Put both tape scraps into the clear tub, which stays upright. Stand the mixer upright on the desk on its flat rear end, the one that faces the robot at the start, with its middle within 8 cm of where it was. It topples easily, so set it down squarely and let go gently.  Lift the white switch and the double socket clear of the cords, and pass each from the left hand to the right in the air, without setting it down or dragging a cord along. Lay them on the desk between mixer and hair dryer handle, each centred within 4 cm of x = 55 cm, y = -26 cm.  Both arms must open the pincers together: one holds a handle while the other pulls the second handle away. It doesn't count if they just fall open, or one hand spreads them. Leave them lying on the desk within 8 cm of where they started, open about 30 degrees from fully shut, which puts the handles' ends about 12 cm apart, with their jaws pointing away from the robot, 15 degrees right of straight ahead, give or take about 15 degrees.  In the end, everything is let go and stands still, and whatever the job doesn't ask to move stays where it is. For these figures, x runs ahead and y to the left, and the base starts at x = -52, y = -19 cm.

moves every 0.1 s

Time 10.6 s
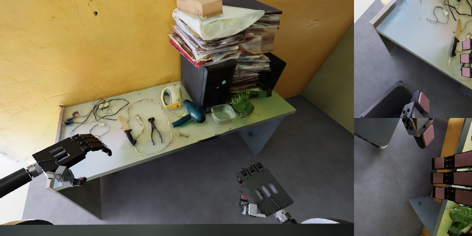C549 R572689313422555530543514589047e661641212 L403671326584552484511456411110e304604239 E500549

B521510484
B521510485
B521510485
B521510484
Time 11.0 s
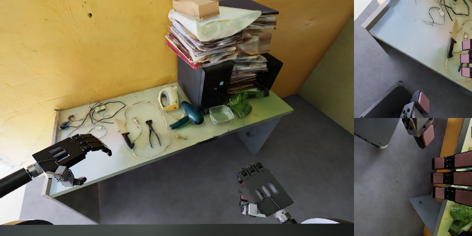C548 R570690315422555530544514589047e658641213 L401672330584552484510456411110e301605243 E500549

B521509484
B521509484
B521509485
B521510485
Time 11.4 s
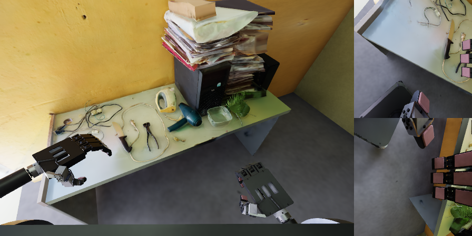C548 R570690318422555530544514589047e658641217 L401672333584552484510456411110e302605246 E500549

B521510485
B521510485
B521510484
B521510484
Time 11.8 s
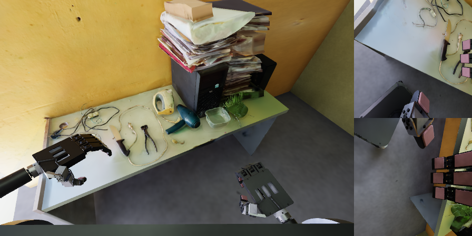C548 R572690314422555530544514589047e659641212 L403672329584552484510456411110e303605243 E500549

B521510484
B521509484
B521509485
B521509485
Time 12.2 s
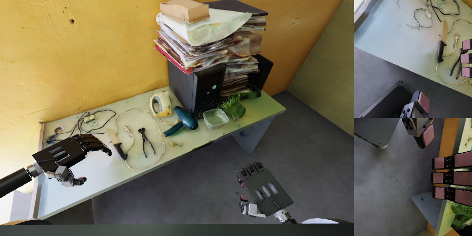C548 R571690315422555530544514589047e659641214 L402671329584552484511456411110e303604242 E500549

B521510485
B521510484
B521510484
B521510484
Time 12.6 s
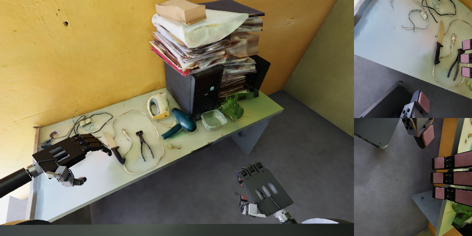C548 R568687312422555530544514589047e656638210 L399669326584552484510456411110e299602239 E500549

B520510484
B520510485
B520510485
B521510485
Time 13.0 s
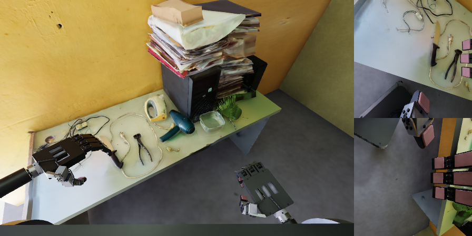C549 R575691312422555531545514588047e662642209 L407673328584552483509456411110e306605243 E500549

B521510485
B521510484
B521510484
B521510484
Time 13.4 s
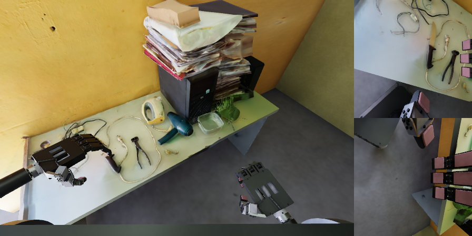C548 R570690314422555530544514589047e658641212 L401672328584552484510456411110e301605241 E500549

B521510484
B520510485
B520509485
B520509485
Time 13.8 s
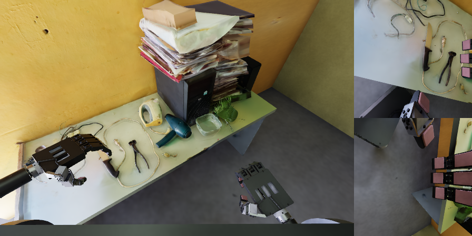C548 R572689313422555530544514589047e659640211 L403671327584552484510456411110e303603241 E500549

B520509484
B521510484
B521510484
B521510484
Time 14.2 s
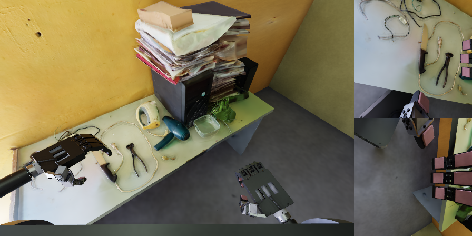C548 R573689315422554530544514589047e661641213 L404671329584552484510456411110e304604242 E500549

B521510485
B521509485
B521509485
B521509485
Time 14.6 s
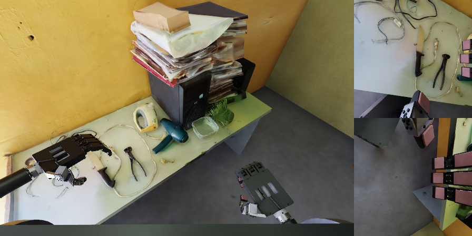C548 R570690313422554530544514589047e658641211 L401672328584552484510456411110e301604241 E500549

B521509484
B521509484
B521509484
B521508484
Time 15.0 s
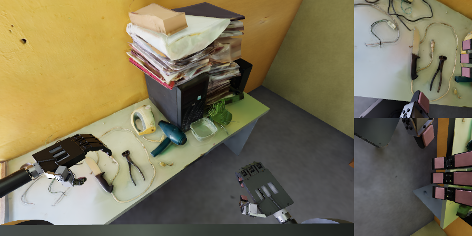C548 R575687312422554531545514588047e662638210 L406669328584552483509456411110e306602243 E500549

B521508485
B521508485
B521508485
B522507484
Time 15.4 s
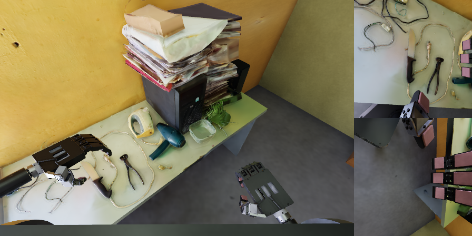C548 R573691309422554530544514589047e661642207 L404673323584552484510456411110e305606237 E500549

B522507484
B522507484
B522507484
B522507484
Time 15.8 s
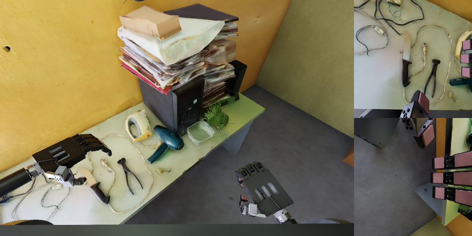C548 R573690314422554529543514589047e662641213 L404672327584552485511456411110e305604240 E500549

B522506485
B522506485
B522506485
B522506485
